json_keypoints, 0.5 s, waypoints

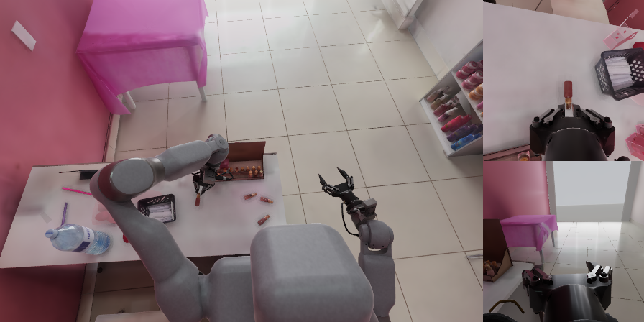R 414 -321 127, 92 27 -29, 27 -96 -2, 88. L 374 238 42, -25 35 -90, 10 94 34, 14. Camera 52 53 1045, 43 -1 -90, -5 -100 -1
{"right": {"points": [304.0, -353.3, 161.8, 399.8, -269.5, 128.6, 429.1, -373.2, 126.3]}, "left": {"points": [405.0, 195.7, 149.6, 376.1, 254.0, 47.4, 372.8, 222.0, 35.8]}}

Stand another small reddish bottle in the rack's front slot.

{"left": {"points": [392.3, 187.2, 188.7, 378.3, 229.2, 76.8, 375.5, 210.1, 71.7]}}
